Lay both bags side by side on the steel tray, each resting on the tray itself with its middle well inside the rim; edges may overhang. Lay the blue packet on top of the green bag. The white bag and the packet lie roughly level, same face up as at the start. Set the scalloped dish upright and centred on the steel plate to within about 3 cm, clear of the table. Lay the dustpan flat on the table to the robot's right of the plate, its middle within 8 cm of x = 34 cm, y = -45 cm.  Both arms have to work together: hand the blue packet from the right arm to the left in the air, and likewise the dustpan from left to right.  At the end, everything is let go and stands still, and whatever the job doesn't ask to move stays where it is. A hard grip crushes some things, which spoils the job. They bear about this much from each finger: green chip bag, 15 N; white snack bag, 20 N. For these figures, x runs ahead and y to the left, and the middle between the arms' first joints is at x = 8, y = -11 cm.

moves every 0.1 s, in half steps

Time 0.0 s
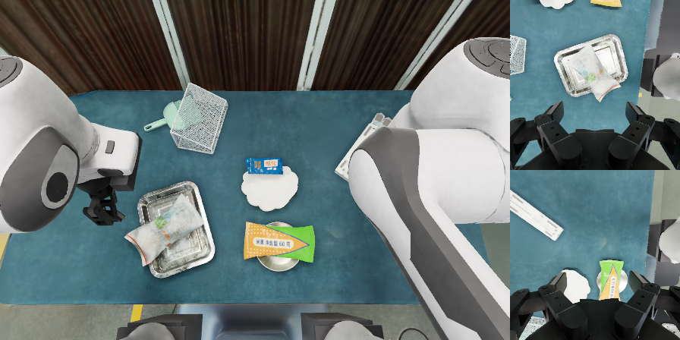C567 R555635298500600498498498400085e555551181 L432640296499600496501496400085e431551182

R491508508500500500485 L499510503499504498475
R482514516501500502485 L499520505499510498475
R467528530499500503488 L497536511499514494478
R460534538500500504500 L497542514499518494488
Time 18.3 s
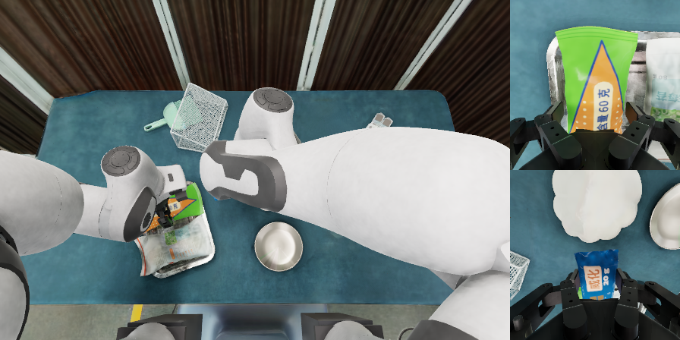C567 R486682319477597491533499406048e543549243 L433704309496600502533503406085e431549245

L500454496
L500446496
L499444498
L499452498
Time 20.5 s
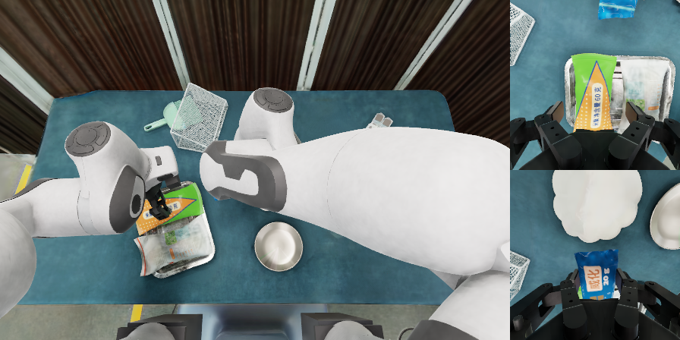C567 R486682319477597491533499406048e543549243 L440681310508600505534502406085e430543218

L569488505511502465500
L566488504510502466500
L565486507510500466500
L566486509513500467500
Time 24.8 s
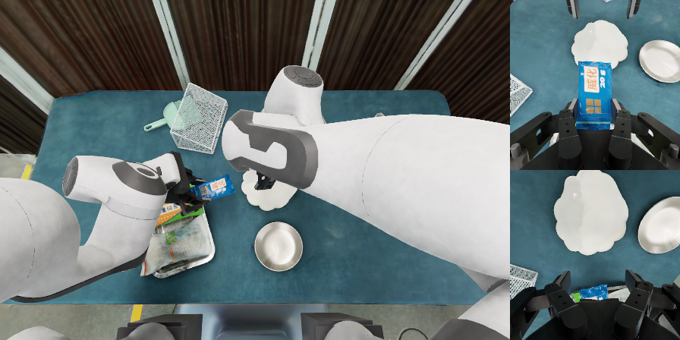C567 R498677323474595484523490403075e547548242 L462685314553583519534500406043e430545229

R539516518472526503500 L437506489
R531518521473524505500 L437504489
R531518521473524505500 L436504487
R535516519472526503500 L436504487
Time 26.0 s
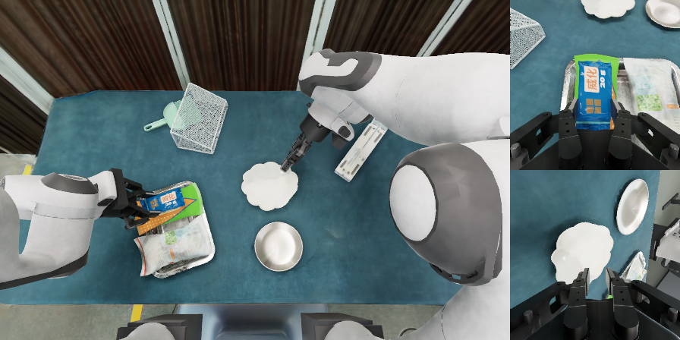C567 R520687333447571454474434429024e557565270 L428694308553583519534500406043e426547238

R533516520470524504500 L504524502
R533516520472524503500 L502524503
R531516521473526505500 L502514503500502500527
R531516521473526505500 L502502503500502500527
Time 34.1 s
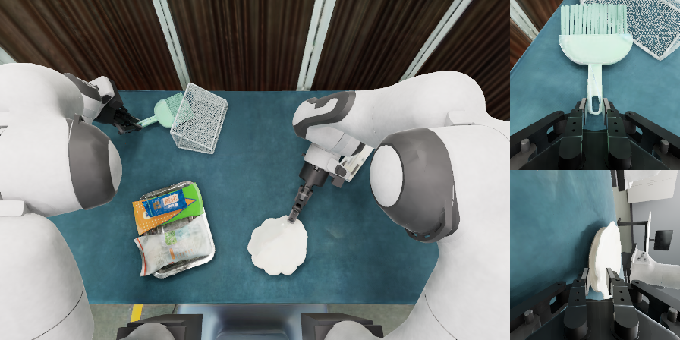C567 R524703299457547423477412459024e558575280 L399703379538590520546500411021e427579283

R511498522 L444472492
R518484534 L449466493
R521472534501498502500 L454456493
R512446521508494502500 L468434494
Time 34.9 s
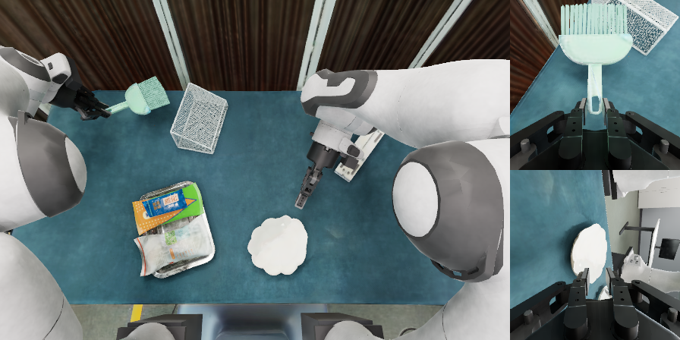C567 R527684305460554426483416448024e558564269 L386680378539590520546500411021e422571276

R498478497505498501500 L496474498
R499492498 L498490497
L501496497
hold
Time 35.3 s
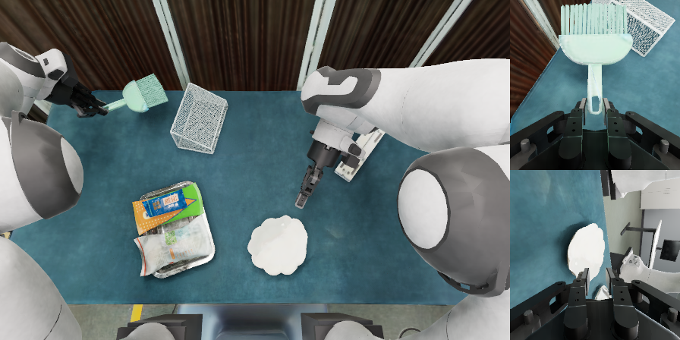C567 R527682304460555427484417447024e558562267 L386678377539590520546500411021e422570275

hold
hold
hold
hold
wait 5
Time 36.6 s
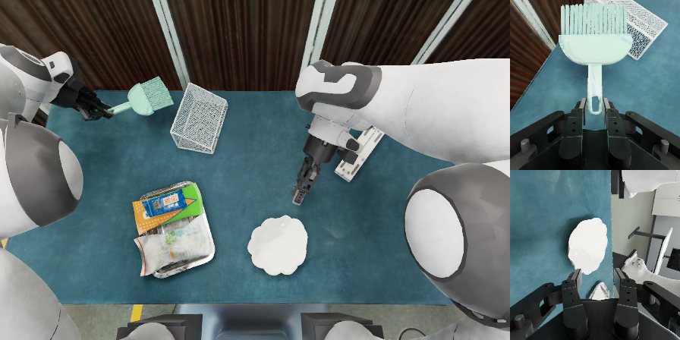C567 R523677307463563432492425435049e556557261 L391678374539590519545499411021e424566272

R466458518531486509510 L557500463
R468460517531486509500 L555500464502502499490
R466464518531486509500 L555502464
R465468519531486509500 L554500465500502500490
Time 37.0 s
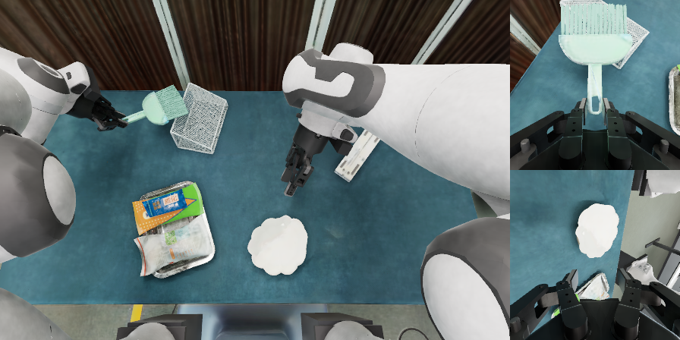C567 R516668312465575445505442418055e554551250 L403678366540590518544499410021e428560265

R475480513523490507500 L556500466
R484492505512496504500 L556500466501502502490
R491498505507496503500 L554502465
R489496509509496504500 L554500465501502502490
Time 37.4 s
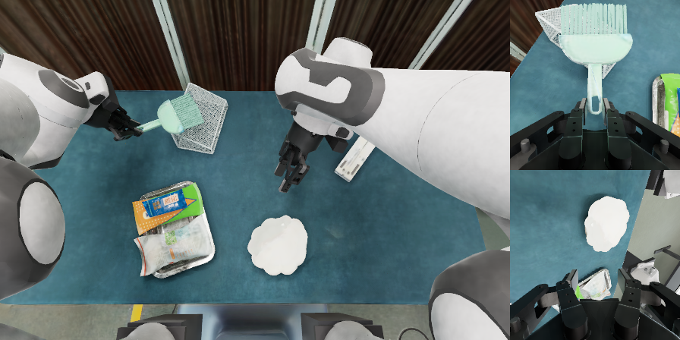C567 R513666314464580451510451413055e553549245 L415678358540590518542499409021e430555257

R486492508511496503500 L554500465
R487492506511496503500 L554500465500502500490
R488494503509494504500 L554500465
R487496506509496504500 L555498467501502502490
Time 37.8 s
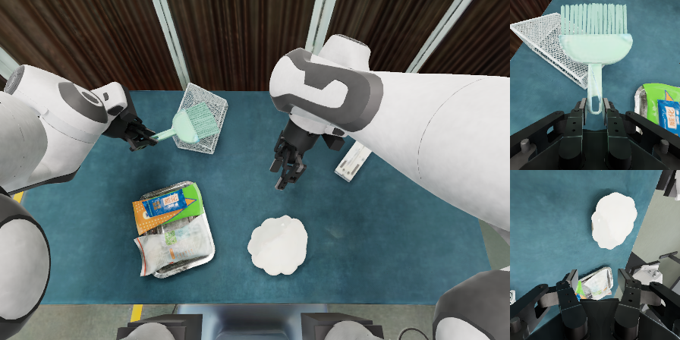C567 R510665315464582456515458410055e552548243 L427678351540590517541499409021e431551250

R488498507509496504500 L556498466
R487498506511496503500 L555500464501502502490
R485498507510496501500 L552500466
R485496507511496503500 L553500468500502500490
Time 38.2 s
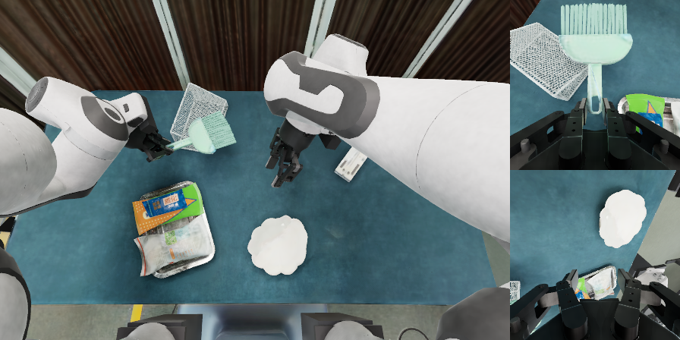C567 R508664317464585461518465408055e551548241 L439678343540590516539499408021e432548243

R487496506509494504500 L555498467
R489500505509496504500 L556500466
R487502506509496504500 L555498467503502501490
R485500507511496503500 L556500466
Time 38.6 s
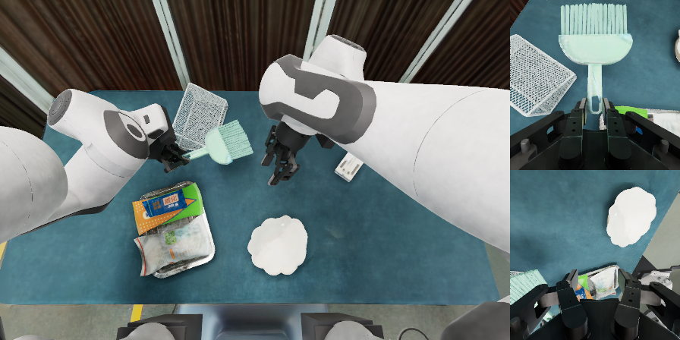C567 R506664319463586466522473406055e551547239 L451678336540590515537499407021e433546237

R485500507511496503500 L555500467
R485500507509496504500 L555500467500500500490
R487502506509494504500 L555498467500502500490
R486502508509494504500 L556498468
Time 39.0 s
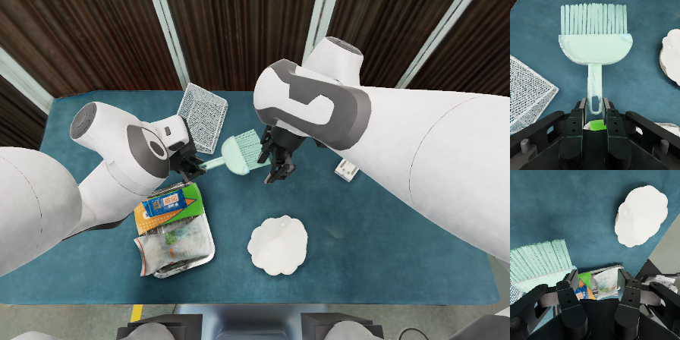C567 R503665320462588471526480406055e550547238 L463678328541590514536499407021e433545233

R484502508511496503500 L555498467503500501490
R484502505509496504500 L556500466503502501490
R486504504509496504500 L553500468
R487504506509496504500 L551500472
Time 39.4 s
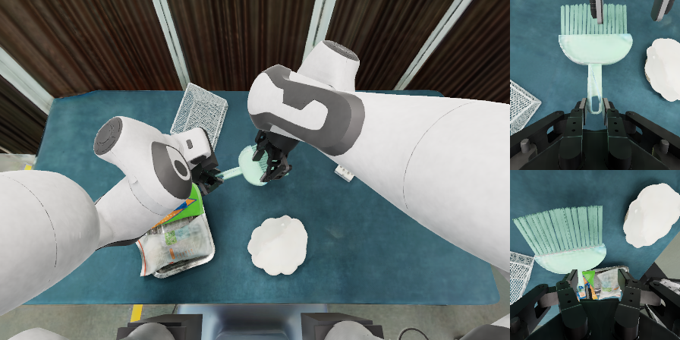C567 R500665322461589477530488405055e550547238 L475678320541590514534500406021e434545229

R485504507511496503500 L539498479
R483502506510496501500 L527498483500500500490
R474518507511494503500 L509498495
R468530505512494504500
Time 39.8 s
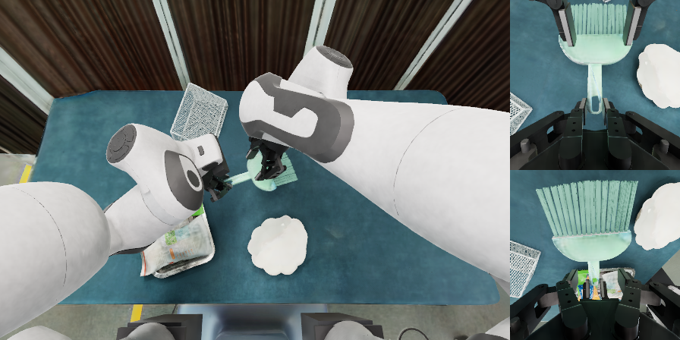C567 R496667323460590482534496406055e549547238 L479678318541590514534500406021e434544227

R472534503510496505500
R483528499505498501500
R489520497
R489520497
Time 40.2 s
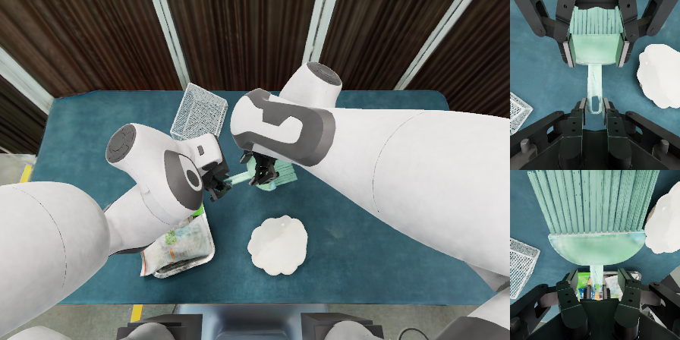C567 R493673323460590484535499406055e548548241 L479677318541590514534500406021e434544227

R489518497
R490512499
R492510498
R493512500
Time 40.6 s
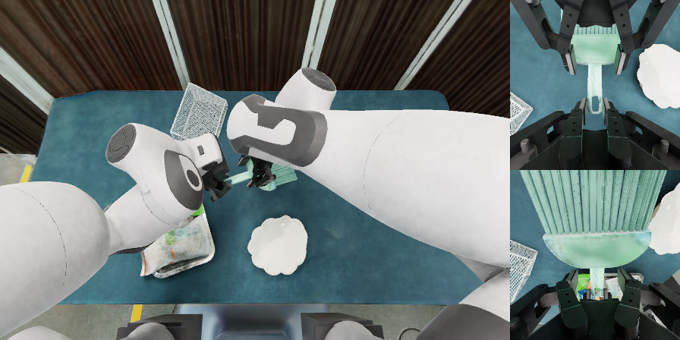C567 R491676322460590484535499406055e547549243 L479677318541590514534500406021e434544227

R492514498
R492512498
R495506499501500502460
R498500501501500502460
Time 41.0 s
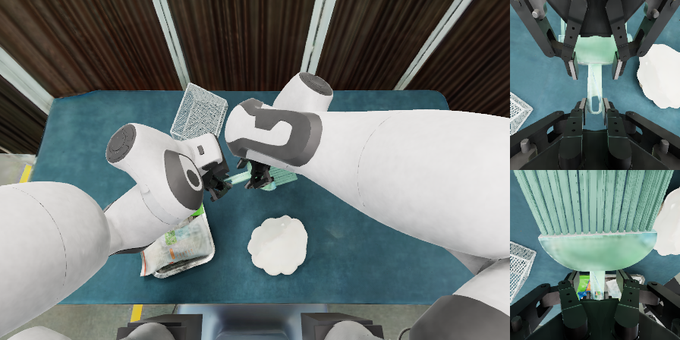C567 R491678322459590484535500406047e547549244 L479677318541590514534500406021e434544227

R498498501500500500460
R500498500500500500463
R497498499500500500472
R499500498500500500481
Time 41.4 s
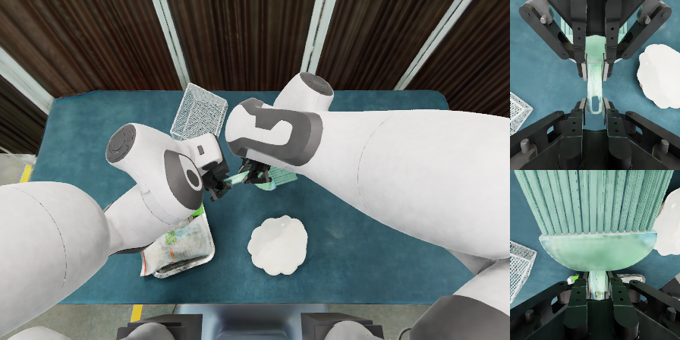C567 R491678322459590485535500406021e547549244 L479677318541590514534500406021e434544227

R499500498500500500485
R499500498500500500485
R499500498500500500485
hold
L500500500502500499534
L500500500502500499534
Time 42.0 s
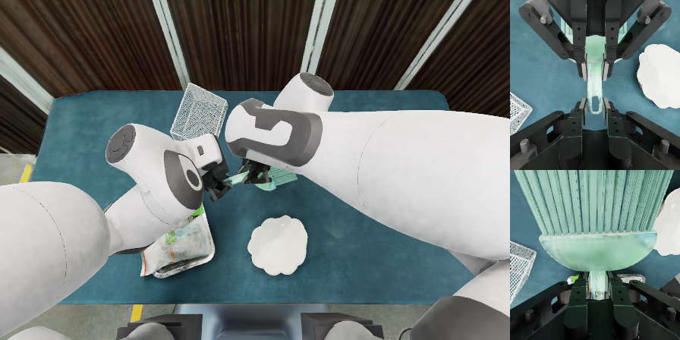C567 R490678322459590484535500406021e547549244 L479677318541590515534500406026e434544227

L500500500500500500533
L500500500500500500525
R515502498 L495488499500500500516
R525506492 L488476496500500500507
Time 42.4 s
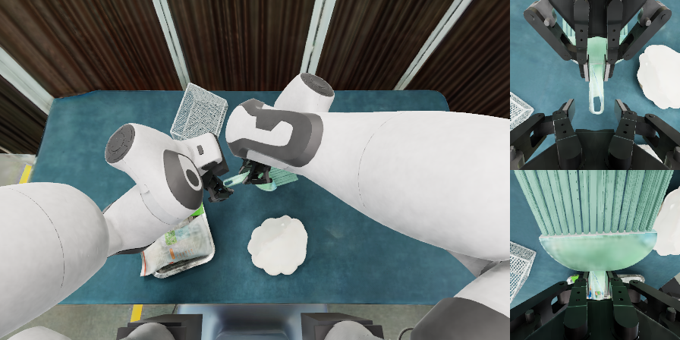C567 R492678322459590484535500406021e547549243 L479676318541590515534500406055e433544226

R544510480 L476454491
R555512476 L468442486
R561512473 L468438486
R561512473 L473442486
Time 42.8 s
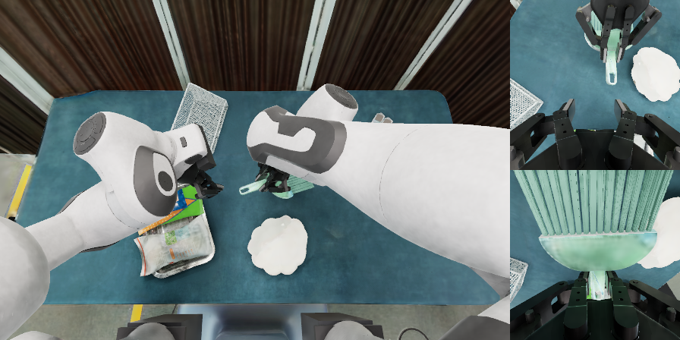C567 R503681317460590485535500406021e549547239 L473664317541590515534500406054e427544214

R559512474 L479460489
R559512474 L486474492
R559512474 L492492495
R558512472
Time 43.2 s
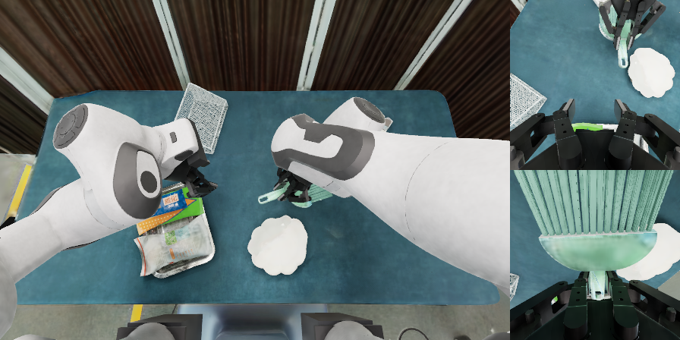C567 R516683311460590485535500406021e551546235 L471659316541590515534500406054e424544208

R559512474
R559512474
R559512474
R561512473
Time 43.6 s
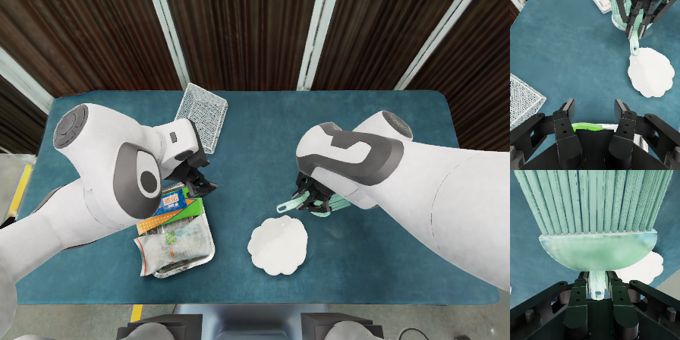C567 R528686306459590485535500406021e553545232 L471659316541590515534500406054e425544207

R561512473
R561512473
R561514473
R561512473
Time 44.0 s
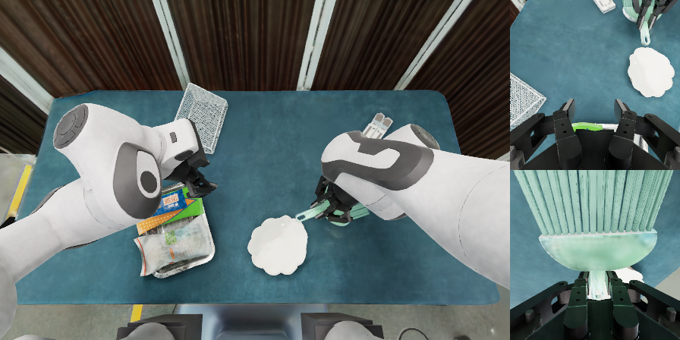C567 R540689300459590485535500406021e556545231 L471659315541590515534500406054e425544207

R561512473
R561512473
R562512474
R562512474
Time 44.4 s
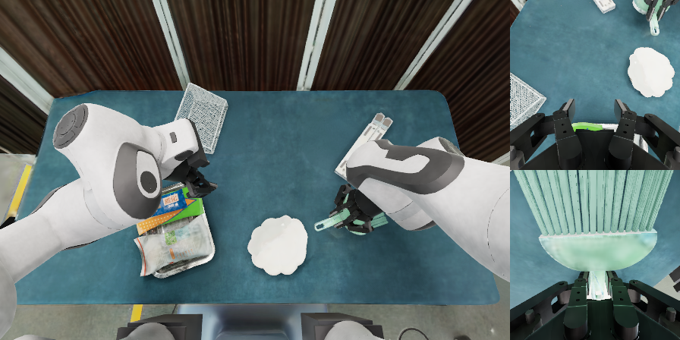C567 R553692294459590485535500406021e558545230 L471659315541590515534500406054e425544207

R561514473
R561516473
R557522475
R556526477
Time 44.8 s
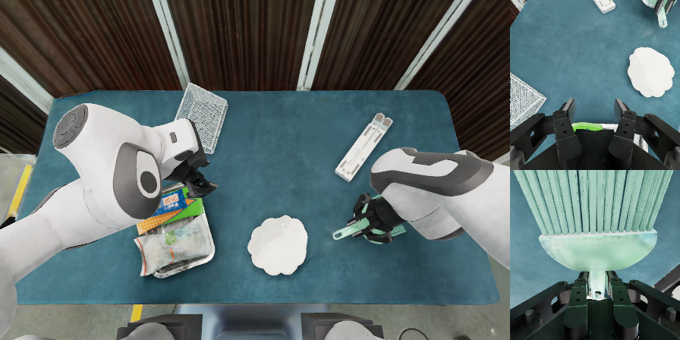C567 R565695289459590485535500406021e561545232 L471659315541590515534500406054e425544207

R536540485
R517550494
R502548503
R500538504
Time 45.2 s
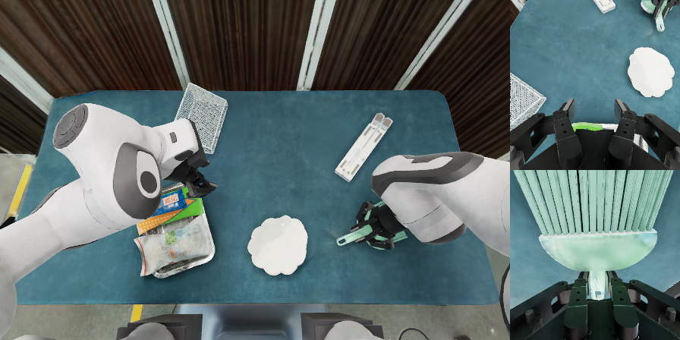C567 R569704287459590484535499406021e565548241 L471659315541590515534500406054e425544207

R500526504
R501524502
R501516502500498500530
R501506502500498500530
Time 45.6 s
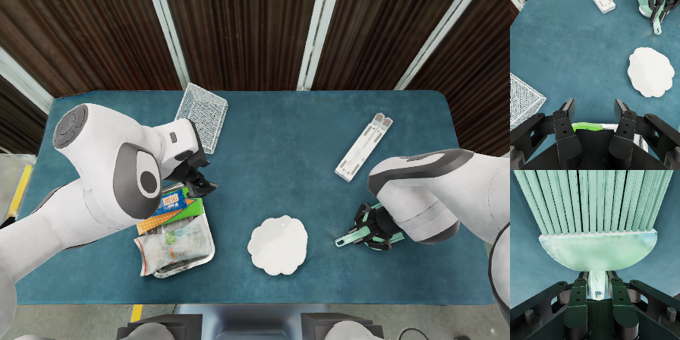C567 R569708287459590484535500406026e566550246 L471659315541590515534500406054e425544207

R499498503500500500529
R498498501500500500520
R505486501500500500511
R512474504
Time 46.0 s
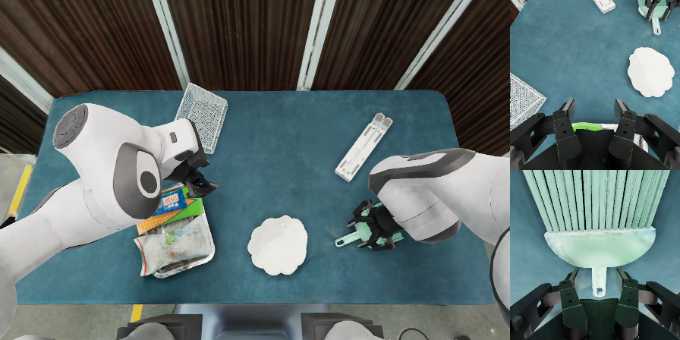C567 R569706288459590485535500406050e565549244 L471659315541590515534500406054e425544207

R518450506
R519442505
R514452503
R509464499
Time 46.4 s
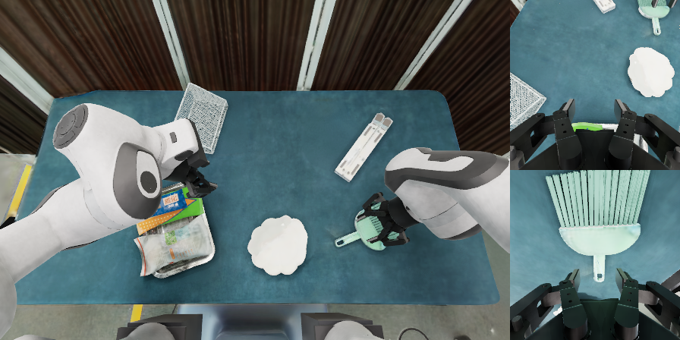C567 R572696289459590485535500406050e564546234 L471659315541590515534500406054e425544207

R506472499
R507470500
R505472501
R504482500
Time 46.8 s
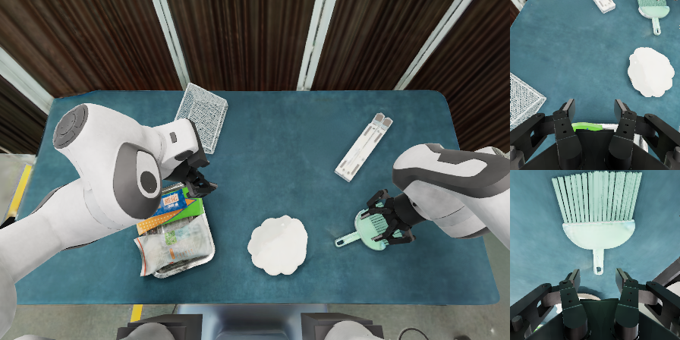C567 R573690289459590485535500406050e562545229 L471659315541590515534500406054e425544207

R504488500 Le511500498
R504488500 Le511500498
R503486498
R504484500
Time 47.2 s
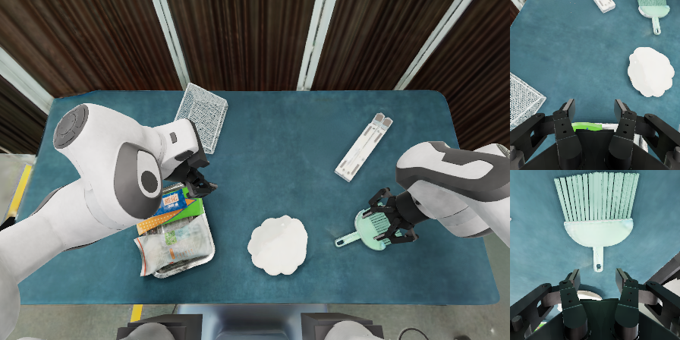C567 R573688289459590485535500406050e562544226 L471659315541590515534500406054e426544207

R504486500
R504492500
hold
hold
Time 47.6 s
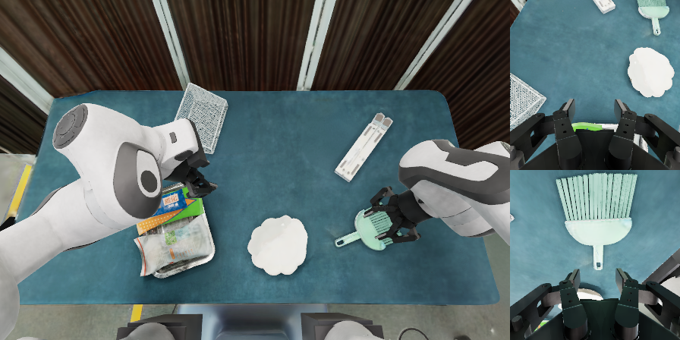C567 R574686290459590485535500406050e561544225 L471659315541590515534500406054e426544207

hold
hold
hold
hold
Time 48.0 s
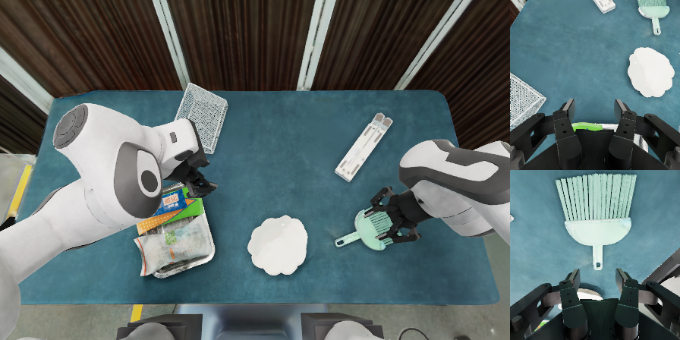C567 R574686289459590485535500406050e561544225 L471659315541590515534500406054e426544207

hold
hold
hold
hold
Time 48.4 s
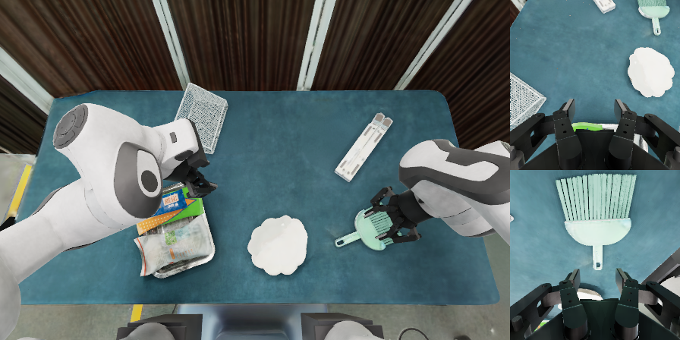C567 R574686289459590485535500406050e561544225 L471659315541590515534500406054e426544207

hold
hold
hold
hold
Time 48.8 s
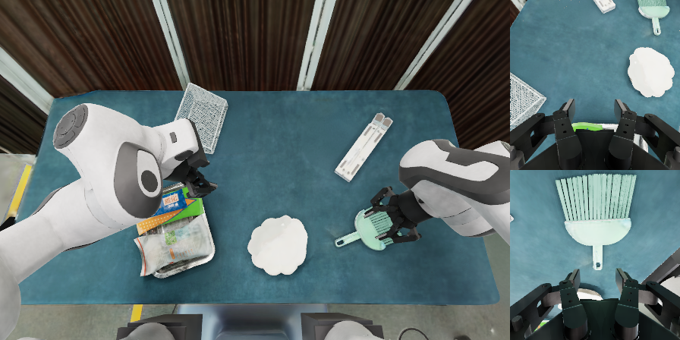C567 R574686289459590485535500406050e561544225 L471659315541590515534500406054e426544207

done
